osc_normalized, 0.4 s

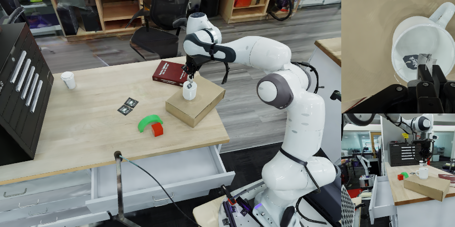R 687 97 239, -1 1 -100, -17 99 1, 6. Camera -189 577 1057, 61 -25 -75, -38 -93 0

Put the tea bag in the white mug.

[0.005, 0.003, -0.141, 0.000, 0.000, 0.000, 1.00]
